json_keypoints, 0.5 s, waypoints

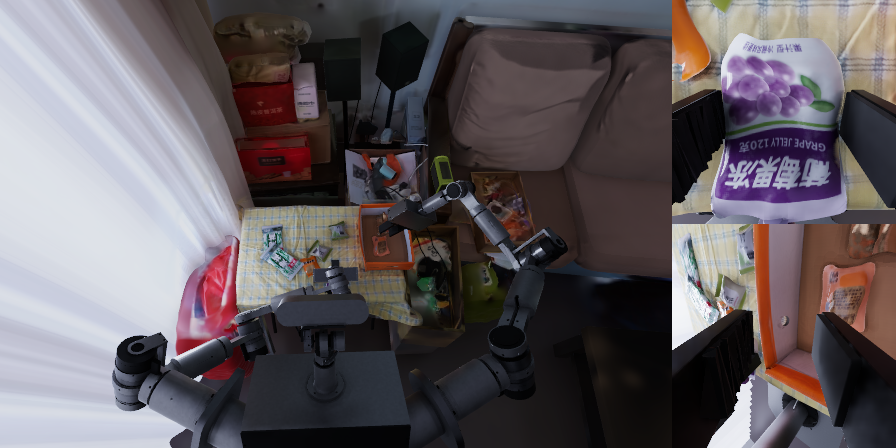R 522 -221 142, 0 58 -81, 0 -81 -58, 36. L 392 -37 39, 31 -3 -95, 0 -100 3, 68. Camera -88 -15 1307, 48 -2 -88, -4 -100 0
{"right": {"points": [521.9, -290.6, 239.2, 521.7, -197.8, 158.1, 521.9, -243.4, 125.4]}, "left": {"points": [354.6, -33.5, 153.5, 391.4, -81.0, 40.6, 391.7, 7.4, 38.1]}}

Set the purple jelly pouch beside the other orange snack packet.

{"right": {"points": [522.0, -290.7, 239.2, 521.8, -198.7, 157.5, 522.0, -242.7, 125.9]}, "left": {"points": [355.0, -35.1, 129.9, 391.3, -77.7, 16.4, 392.4, 2.5, 15.0]}}
